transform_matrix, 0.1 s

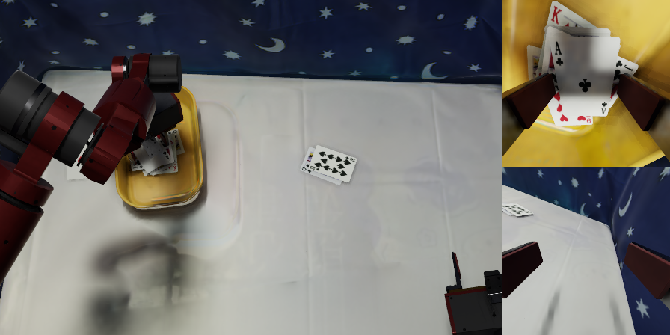R 319 -421 99, 94 1 -35, 12 -95 29, 92. L 540 200 31, 0 0 -100, -59 81 0, 69. Camera 37 -20 1186, 38 1 -93, 3 -100 0
right matrix: 0.328 0.115 0.938 0.319 0.313 -0.950 0.007 -0.421 0.891 0.291 -0.347 0.099; gripper: 0.092
left matrix: -0.811 -0.586 -0.003 0.540 -0.586 0.811 0.003 0.200 0.001 0.005 -1.000 0.031; gripper: 0.069

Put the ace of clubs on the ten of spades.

right matrix: 0.327 0.115 0.938 0.319 0.315 -0.949 0.007 -0.421 0.891 0.293 -0.347 0.099
left gripper: 0.052
